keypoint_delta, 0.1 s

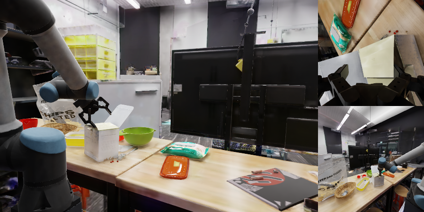R -273 202 1027, 60 77 22, -72 64 -28, 85. Camera 396, 0 12 99, 100 -2 0

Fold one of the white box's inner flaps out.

R508473505505504473496501492
